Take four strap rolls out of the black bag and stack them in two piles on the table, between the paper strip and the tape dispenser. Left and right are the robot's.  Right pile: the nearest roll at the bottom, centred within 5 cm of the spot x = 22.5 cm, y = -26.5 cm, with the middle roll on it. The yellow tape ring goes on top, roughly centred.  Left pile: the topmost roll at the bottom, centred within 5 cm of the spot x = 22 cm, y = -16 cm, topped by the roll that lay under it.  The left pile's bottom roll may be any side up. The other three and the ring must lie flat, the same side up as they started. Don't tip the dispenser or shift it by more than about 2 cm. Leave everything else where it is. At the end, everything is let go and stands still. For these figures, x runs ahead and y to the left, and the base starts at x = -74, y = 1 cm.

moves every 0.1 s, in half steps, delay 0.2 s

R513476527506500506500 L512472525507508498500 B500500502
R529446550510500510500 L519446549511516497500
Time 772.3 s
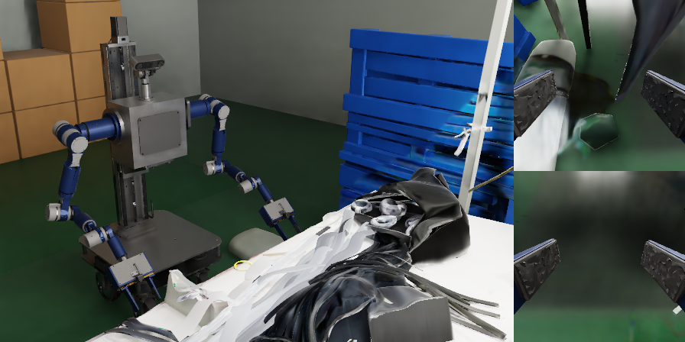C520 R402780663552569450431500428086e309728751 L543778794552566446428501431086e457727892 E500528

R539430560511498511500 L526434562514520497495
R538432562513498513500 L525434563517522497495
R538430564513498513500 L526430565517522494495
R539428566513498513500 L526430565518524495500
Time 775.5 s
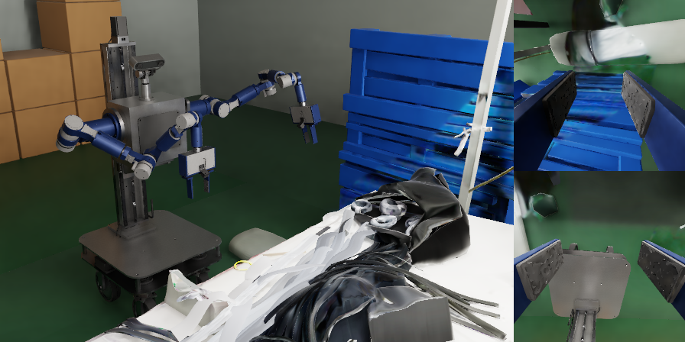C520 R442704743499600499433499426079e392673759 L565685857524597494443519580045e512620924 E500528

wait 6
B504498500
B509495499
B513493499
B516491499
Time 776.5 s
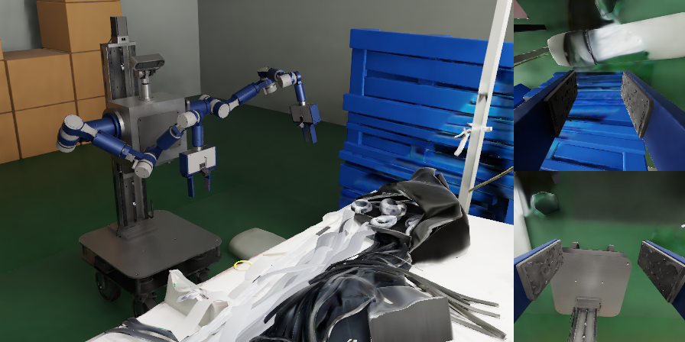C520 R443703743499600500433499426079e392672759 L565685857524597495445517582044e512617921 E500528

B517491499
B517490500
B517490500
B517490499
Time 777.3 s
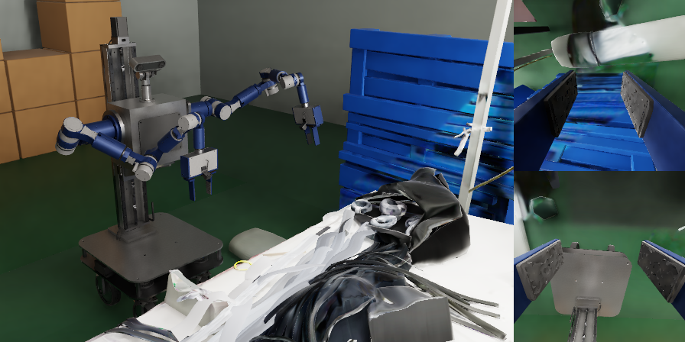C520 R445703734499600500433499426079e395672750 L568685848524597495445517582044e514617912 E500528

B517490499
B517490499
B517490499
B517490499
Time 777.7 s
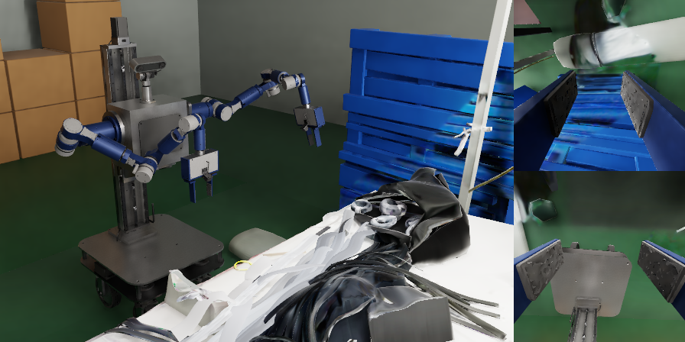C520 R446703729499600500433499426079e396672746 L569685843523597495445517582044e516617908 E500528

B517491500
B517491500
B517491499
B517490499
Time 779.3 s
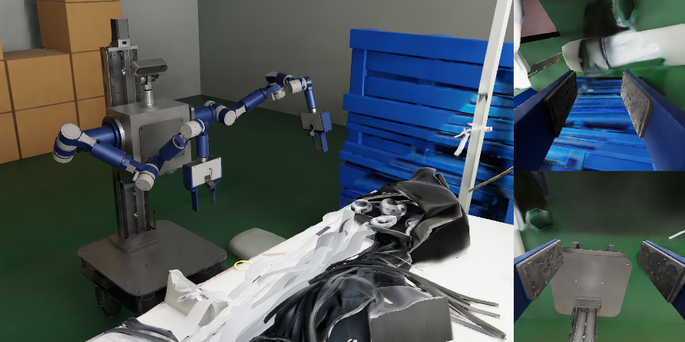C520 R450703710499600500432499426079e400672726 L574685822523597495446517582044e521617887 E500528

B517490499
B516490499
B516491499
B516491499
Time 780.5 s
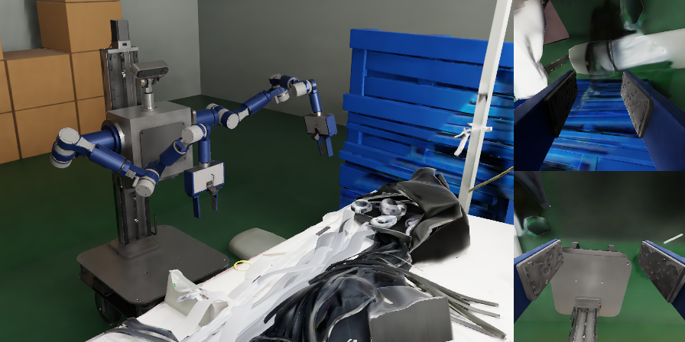C520 R453703695499600500432499427079e403672711 L578685807523597495446517583044e525617872 E500528

B517490499
B516490499
B516490499
B516490499
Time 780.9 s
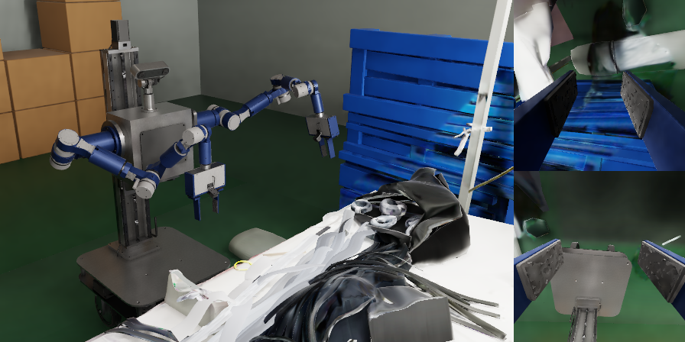C520 R455703690499600500432499427079e405672707 L579685801523597495446517583044e526617867 E500528

B517491500
B517491499
B517491499
B517490499
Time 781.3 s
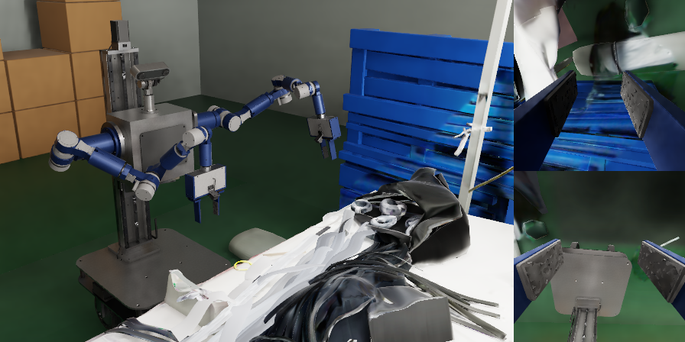C520 R455703685499600500432499427079e405672702 L580685796523597495447517583044e528617862 E500528

B517490499
B517490499
B517490499
B517490499
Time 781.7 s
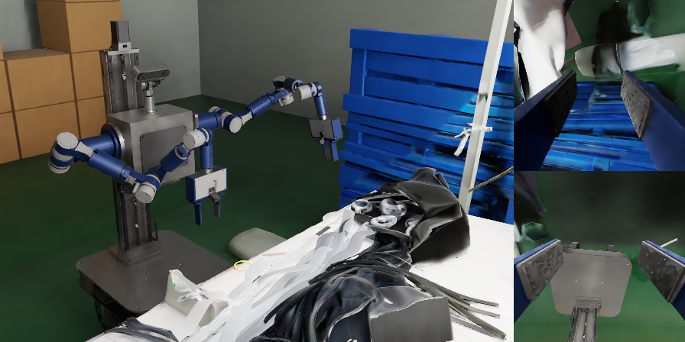C520 R456703680499600500432499427079e407672697 L581685791523597495447517583044e529617857 E500528

B516490499
B516491499
B517491500
B517491500
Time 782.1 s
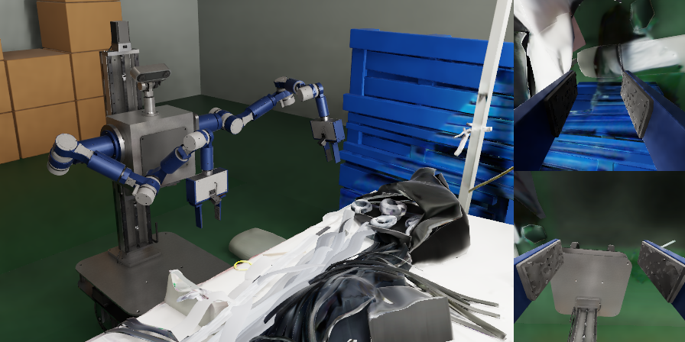C520 R457703675499600500432499427079e408672692 L582685786523597495447517583044e530617852 E500528

B517490499
B517490499
B517490499
B517490499
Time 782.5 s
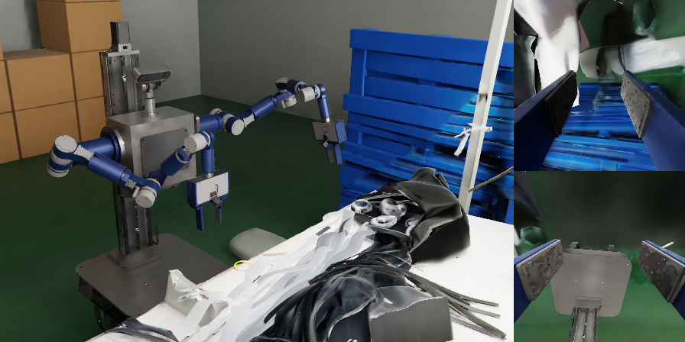C520 R459703670499600500431499427079e409672687 L584685781523597495447517583044e531617847 E500528

B517490499
B517490499
B517491499
B516491499
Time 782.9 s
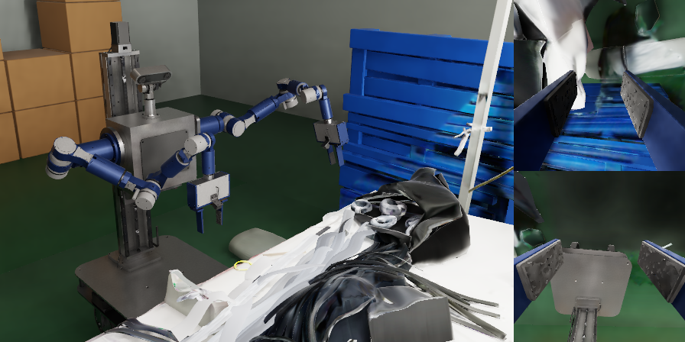C520 R459703665499600500431499427079e410672682 L585685776523597495447517583044e533617842 E500528

B516491499
B516490499
B517490499
B517490499
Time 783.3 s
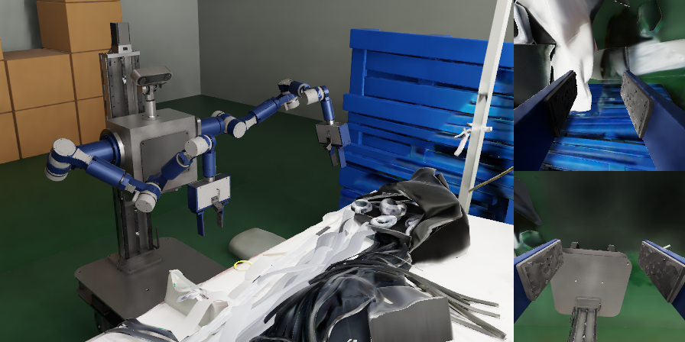C520 R460703660499600500431499427079e411672677 L586685770523597495447517583044e534617836 E500528

B517490499
B517491499
B517491500
B517491500
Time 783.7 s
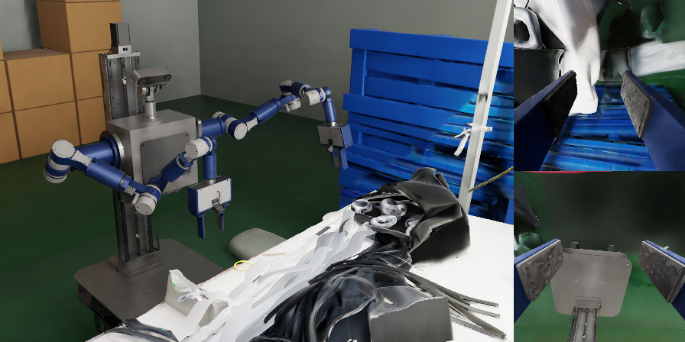C520 R461703655499600500431499428079e412672672 L587685765523597495447517583044e535617831 E500528

B517490499
B517490499
B517490499
B517490499
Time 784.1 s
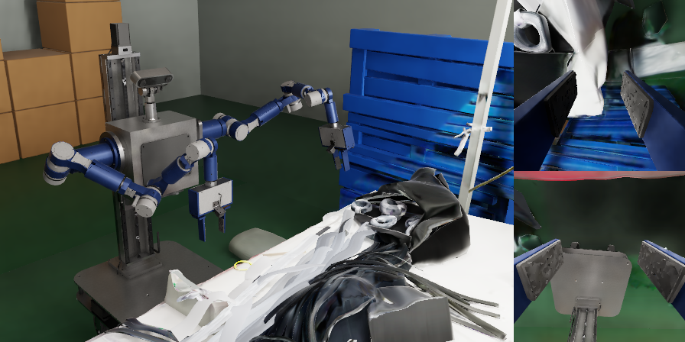C520 R462703650499600500431499428079e413672667 L588685760523597495447517583044e536617826 E500528

B516490499
B516491499
B516491499
B517491499
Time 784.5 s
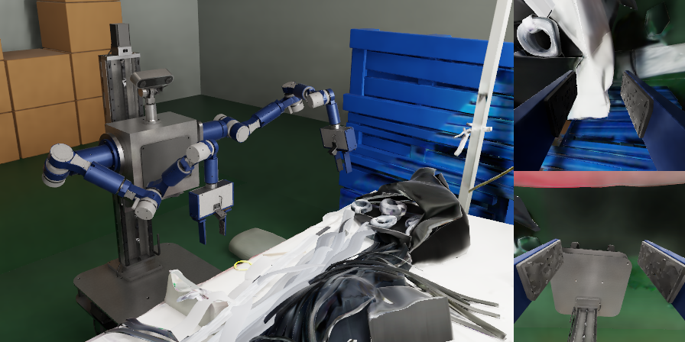C520 R463703645499600500431499428079e414672662 L589685755523597495448517583044e538617821 E500528

B517490499
B517490499
B517490499
B517490499
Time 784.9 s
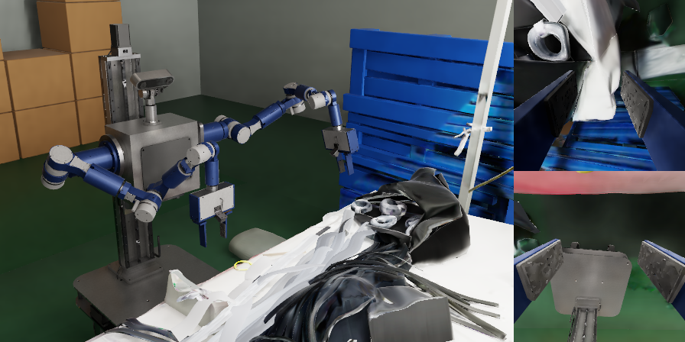C520 R464703640499600500431499428079e415672658 L590685750523597495448517584044e539617816 E500528

B517491499
B517491500
B517491500
B517490499
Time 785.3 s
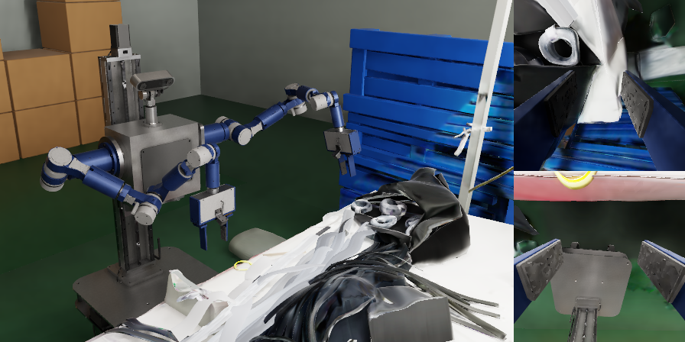C520 R465703635499600500431499428079e415672653 L592685745523597495448517584044e540617811 E500528

B517490499
B517490499
B517490499
B516490499
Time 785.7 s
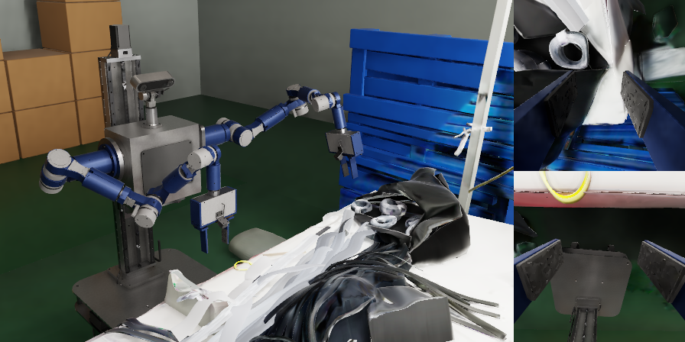C520 R466703630499600500431499428079e417672648 L593685739523597495448517584044e541617806 E500528

B516490499
B516490499
B517491499
B517491500
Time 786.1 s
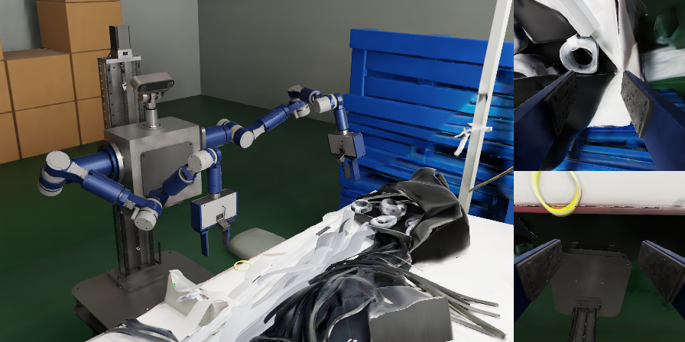C520 R467703625499600500430499428079e417672643 L594685734523597495448517584044e543617801 E500528

B517491500
B517490499
B517490499
B517490499
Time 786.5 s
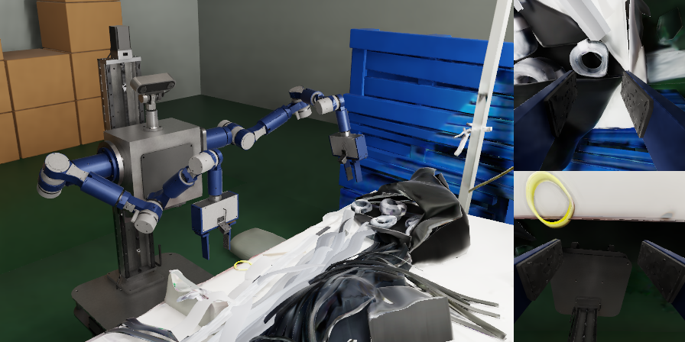C520 R468703620499600500430499428079e418672638 L595685729523597495448517584044e544617796 E500528

B517490499
B517491499
B512493500
B508496500
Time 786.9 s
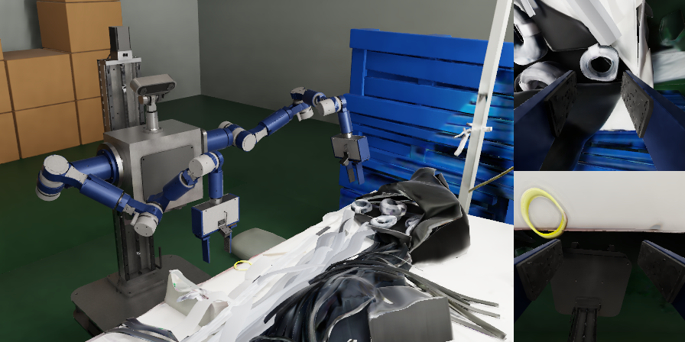C520 R469703615499600500430499428079e419672633 L596685724523597495448517584044e545617791 E500528

hold
hold
hold
hold
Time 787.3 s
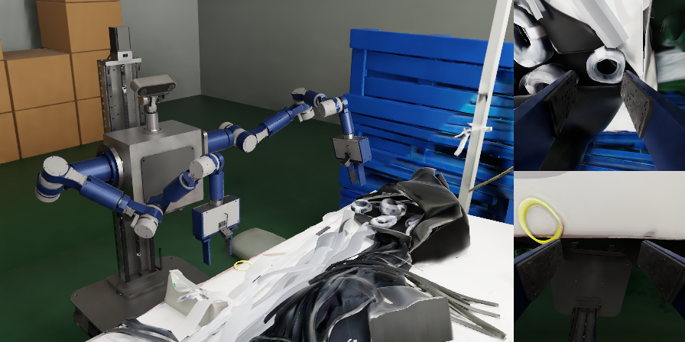C520 R470703613499600500430499428079e420671631 L597685721523597495448517584044e546617788 E500528

R507502501499498499500e500496500
R526504507496492499500e504490496
R545508516496484499500e507478490
R558512525496476499500e508468485
R560520532497476500500e508464483
R556526537500478500500e508462483
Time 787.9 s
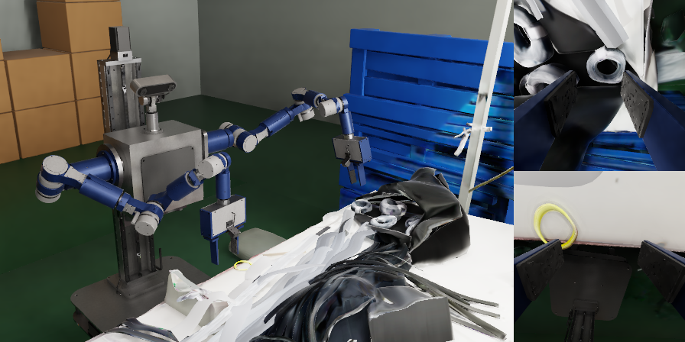C520 R477704616501600498437499423079e421668629 L597685721523597495448517584044e546617788 E500528

R546530536501482501500e506462484
R531530531503488503500e505466488
R520524526504492501500e502474491
R511516515e501486493
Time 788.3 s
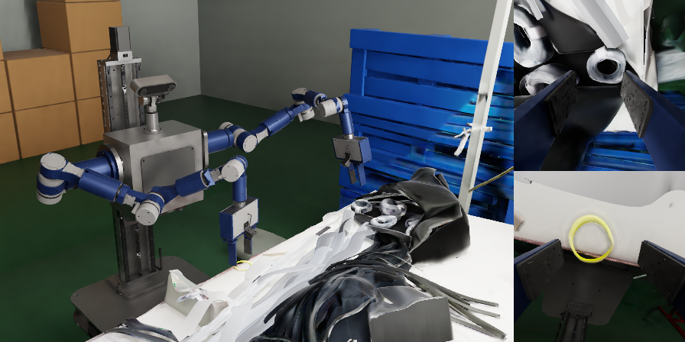C520 R487710623500600498449499414079e422661626 L597685721523597495449517584044e546617788 E500528

R504506504e500494497
hold
hold
hold
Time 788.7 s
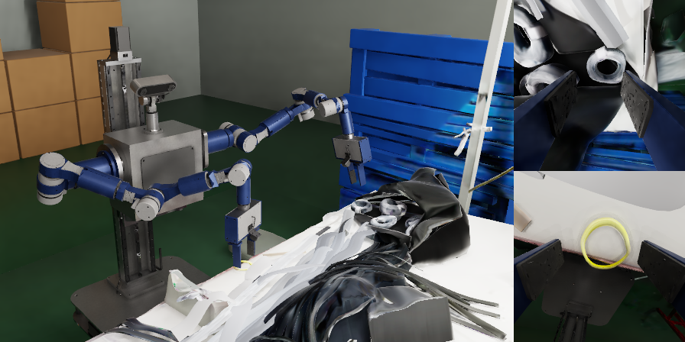C520 R489713626500600500451500413079e423658625 L597685721523597495449517584044e546617788 E500528

hold
R499504499
R499508499
R499508499
R499508499
R499508499
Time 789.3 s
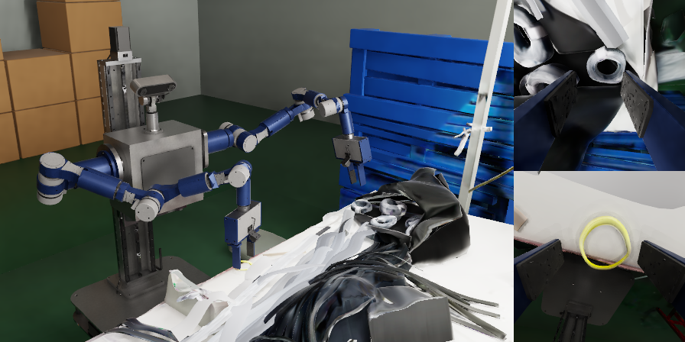C520 R489714626500600500451500413079e422659625 L597685721523597495449517584044e546617788 E500528

R499508499
R498508496
R500506497
R500506500
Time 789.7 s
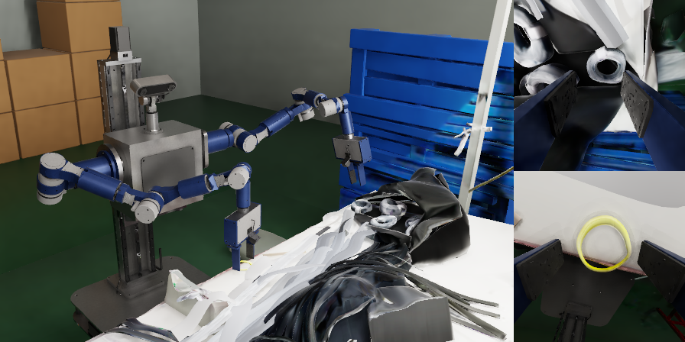C520 R489716625500600500451499413079e422660625 L597685721523597495449517584044e546617788 E500528

R500506500
R500508500
R500508500
R500506500
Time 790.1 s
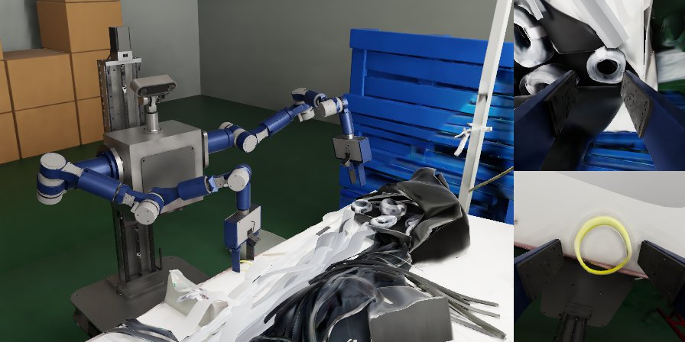C520 R489717625500600500451500413079e422661625 L597685721523597495449517584044e546617788 E500528

R500506500
R500508500
R500500500
R500500500
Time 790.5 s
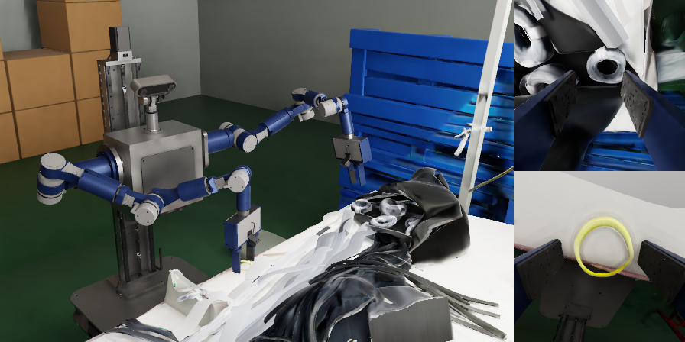C520 R489718625500600500451500413079e422662625 L597685721523597495449517584044e546617788 E500528

hold
hold
hold
R500498500
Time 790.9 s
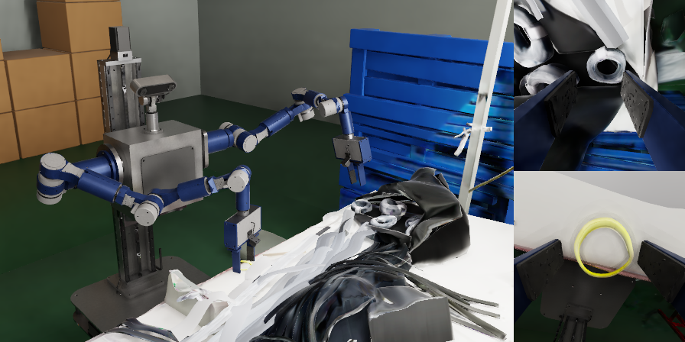C520 R489718625500600499451500413079e422662625 L597685721523597495449517584044e546617788 E500528

R500498500500500500495
R500500500500500500495
R500500500500500500492
R500500500500500500492
R500500500500500500492
R500500500500500500492
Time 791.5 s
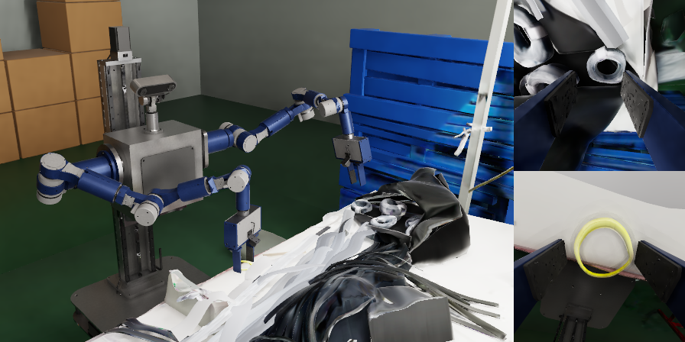C520 R489718625500600499451500413071e422662625 L597685721523597495449517584044e546617788 E500528

R500500500500500500492
R500500500500500500492
R500500500500500500492
R500500500500500500492
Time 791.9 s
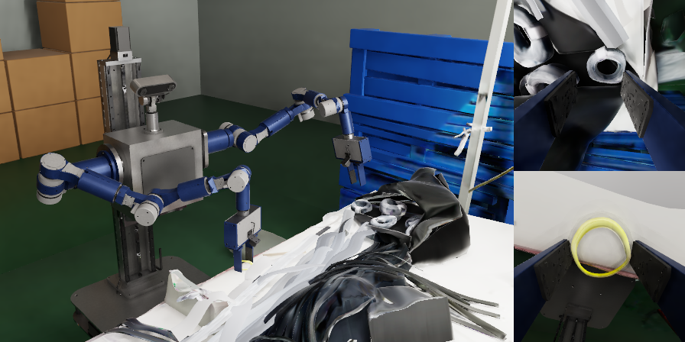C520 R489718625500600499451500413060e422662625 L597685721523597495449517584044e546617788 E500528

R500500500500500500492
R500500500500500500495
R500500500500500500506
R500486500
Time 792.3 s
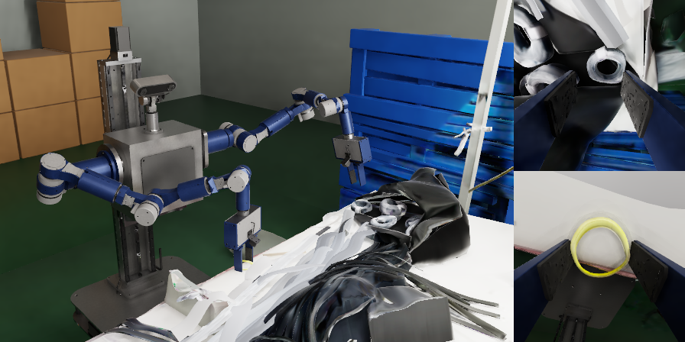C520 R489718625500600499451500413058e422662625 L597685721523597495449517584044e546617788 E500528

R500470500
R494474492
R486484482
R483490480
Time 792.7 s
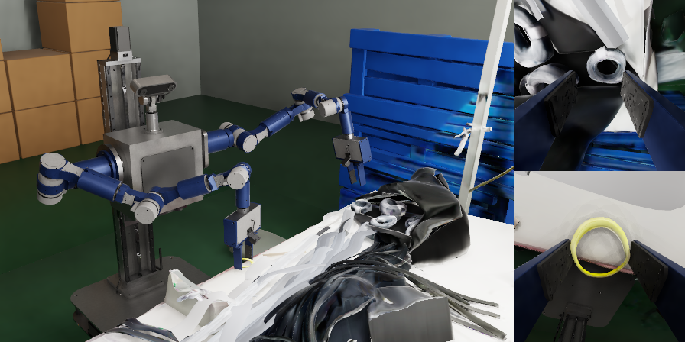C520 R489715625500600499451499413058e422661624 L597685721523597495449517584044e546617788 E500528

R483490480
R483490480
R485490478
R485490478
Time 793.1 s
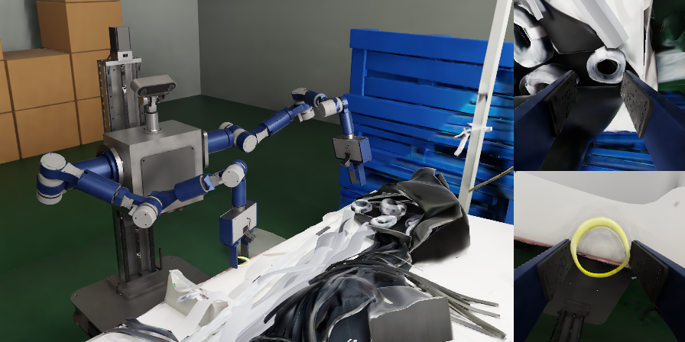C520 R485712621500600500451500413058e421663622 L597685721523597495449517584044e546617788 E500528

R489492485
R488492486
R485490484
R483490480
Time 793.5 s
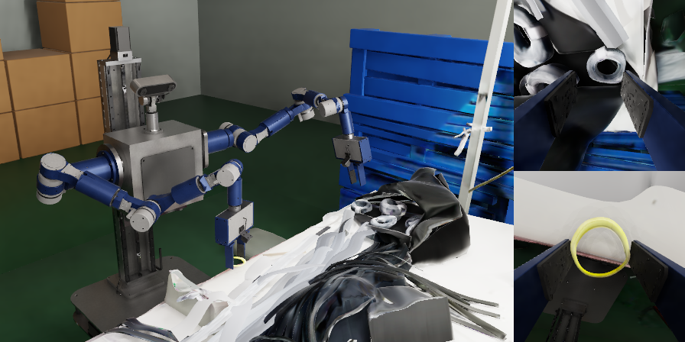C520 R482710617500600500451500413058e420665619 L597685721523597495448517584044e546617788 E500528

R485490478
R485490478
R483488480
R483488480
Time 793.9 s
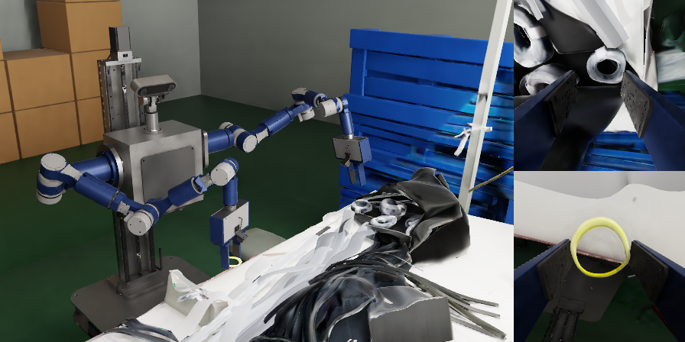C520 R479708613500600500451500413058e420667617 L597685721523597495448517584043e546617788 E500528

R489492485
R489494485
R486490482
R483490480
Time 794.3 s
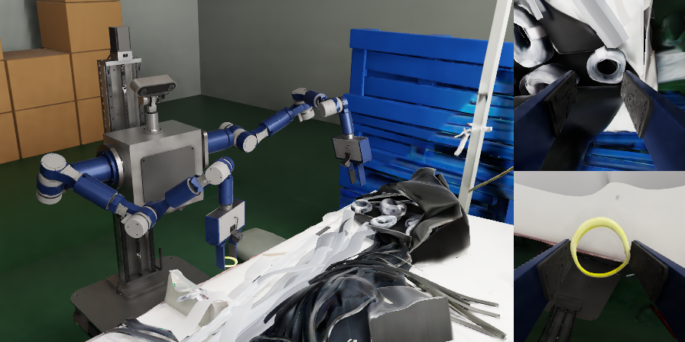C520 R476706609500600500451499413058e419668614 L597685721523597495448517584043e546617788 E500528

R483490480
R483488480
R483488480
R483488480
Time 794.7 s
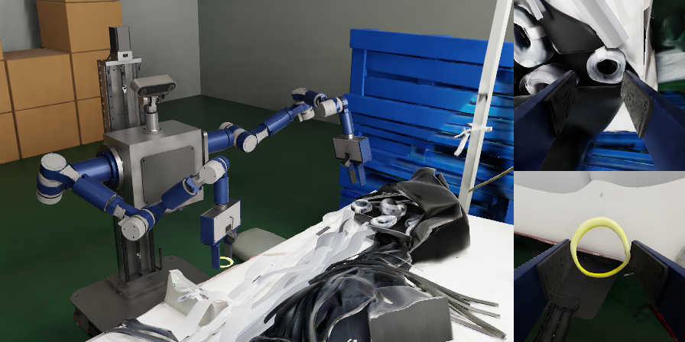C520 R473704605499600499451499413058e418669611 L597685721523597495448517584043e546617788 E500528

R489492485
R489492485
R485490481
R483490480
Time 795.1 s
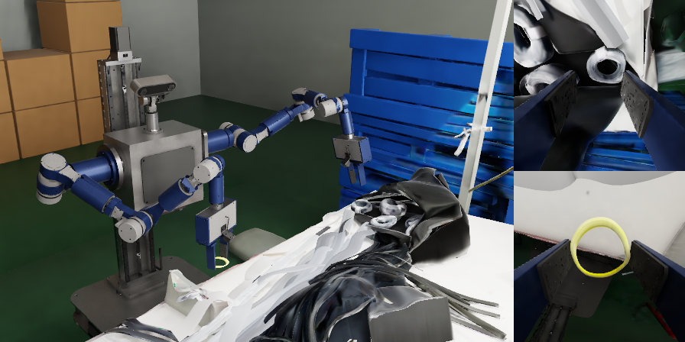C520 R470702602499600500451499413058e417669608 L597685721523597495448517584043e546617788 E500528

R483490480
R485488478
R485488478
R485490481
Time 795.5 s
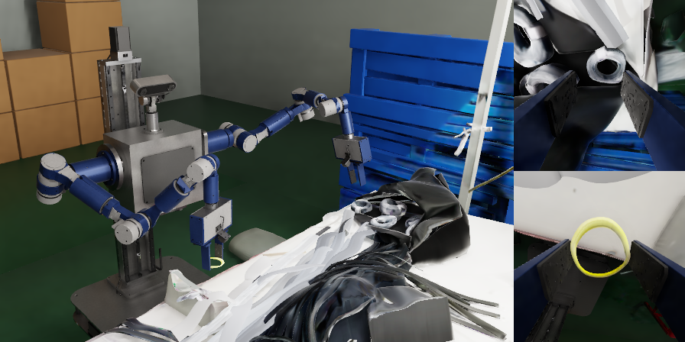C520 R467699598499600500451499413058e416669605 L597685721523597495448517584043e546617788 E500528

R488492486
R475472459
R462452428
R475468450
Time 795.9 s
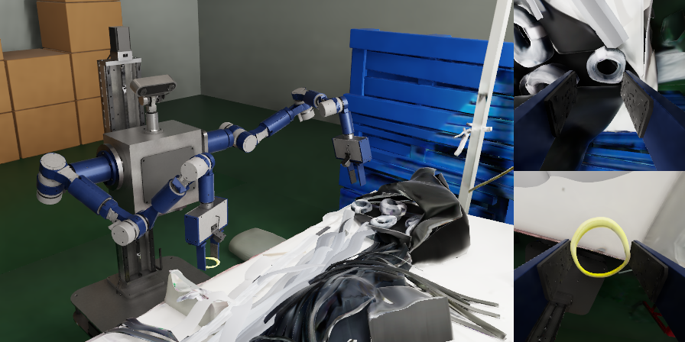C520 R463697593499600500451499413058e414668601 L597685721523597495448517584043e546617788 E500528

R494490486
hold
hold
hold
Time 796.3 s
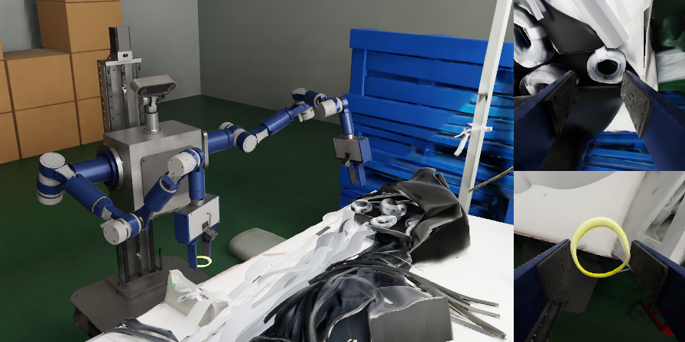C520 R459691585500600499450500413058e412664594 L597685721523597495449517584043e546617788 E500528

R480478466
R462454431
R456444415
R454442416
R473466452
R492490485
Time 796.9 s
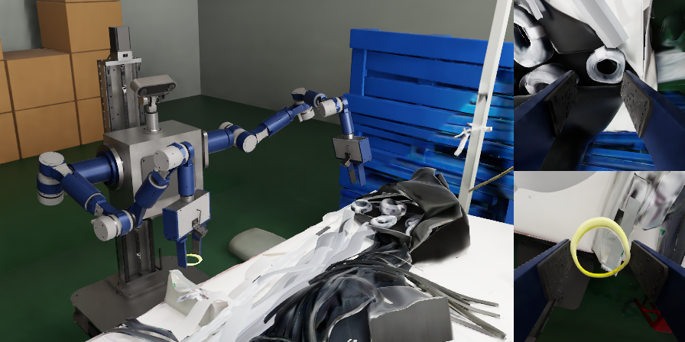C520 R452682572500600499451499413058e409659587 L597685721523597495448517584043e546617788 E500528

hold
hold
hold
L500502500e501506501
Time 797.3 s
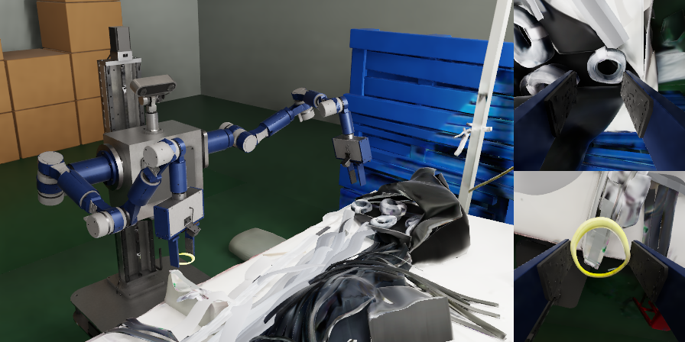C520 R450679567500600499450500413058e407655583 L597685721523597494449517584043e546617788 E500528

L501510501504502498500e507514495
L503520503507502498500e514522491
L504530504510502501500e518534486
L505538507511504502500e520544486
L502546513511502502500e519550488
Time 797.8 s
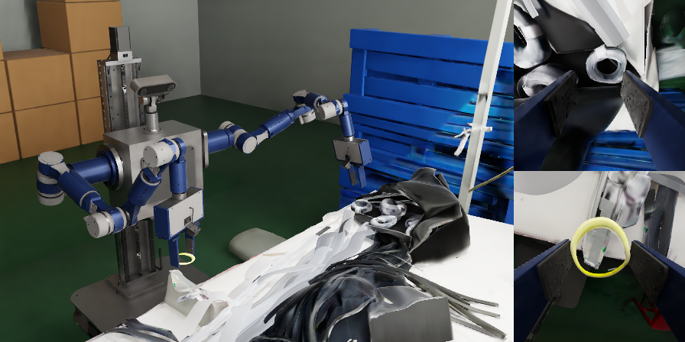C520 R450679567500600499450500413058e407655583 L597687721524597497450515585043e547620787 E500528

L500546518511500502500e517552493
L498544523510500504500e512552495
L497542527510498504500e508550500
L497536527509496502500e506544503
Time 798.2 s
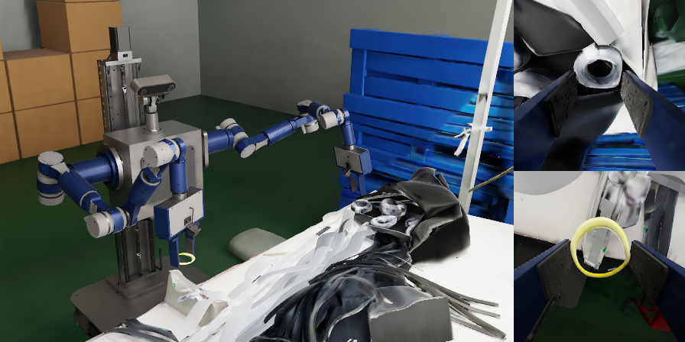C520 R450679567500600499450500413058e407655583 L598695724523597505451508587043e551630784 E500528

L497530521506498503500e502534504
L498518514e502520504
L499508507e500508503
hold
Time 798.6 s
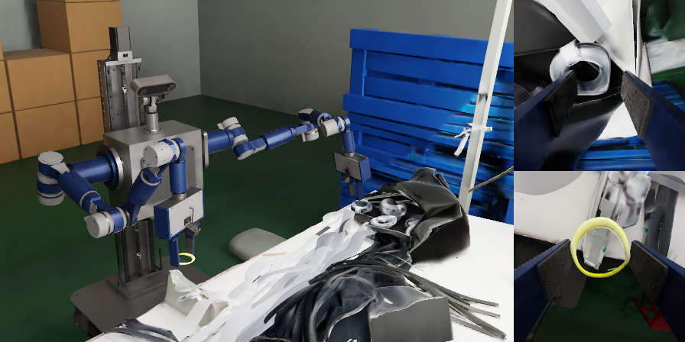C520 R450679567500600499450500413058e407655583 L597701728521597510449502586043e552638784 E500528

hold
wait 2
L500512503499492499500
L500524503497486497500
L500524503499490499500
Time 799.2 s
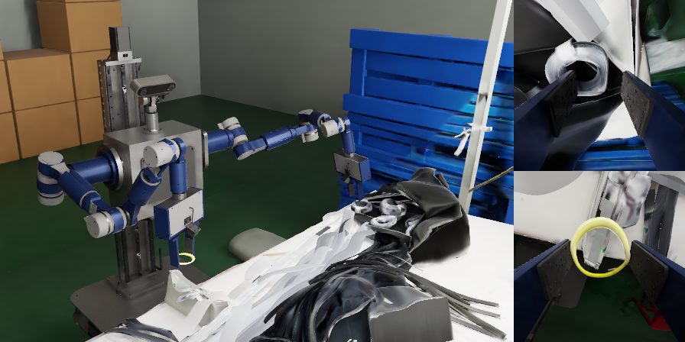C520 R450679567500600499450500413058e407655583 L597702729521597510448503585043e552639785 E500528

L503524503
L504526504
L504520504
L503520503
